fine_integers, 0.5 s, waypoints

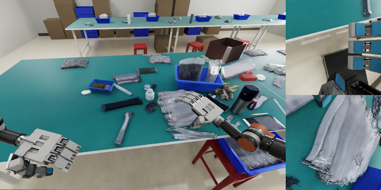R 611 -284 57, 28 1 -96, -96 -3 -28, 140, tips -102 -34 149, -162 -198 129, -133 -217 126, -105 -236 123. L 310 350 81, 4 -3 -100, 31 -95 4, 18, tips -99 70 133, -89 99 124, -63 114 123, -35 126 115. Base. Head 0 41. Camera 126 1 655, 75 0 -66, 0 -100 1
61087,-28388,5725,-21046,20300,-2890,13961,-10172,-3444,14928,-16190,-19803,12865,-13343,-21712,12592,-10454,-23579,12350,31046,35002,8079,30654,4891,489,1802,-9923,6957,13301,-8885,9871,12447,-6315,11441,12316,-3539,12576,11456,0,0,0,1,7169

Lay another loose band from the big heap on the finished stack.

61131,-28048,5384,-21048,20290,-2883,14200,-10170,-3490,14917,-16181,-19791,12873,-13330,-21694,12604,-10433,-23548,12370,31045,34980,8083,30653,4883,477,1884,-9915,7014,13259,-8831,9783,12374,-6268,11357,12249,-3495,12491,11373,14,-17,-3,0,7169
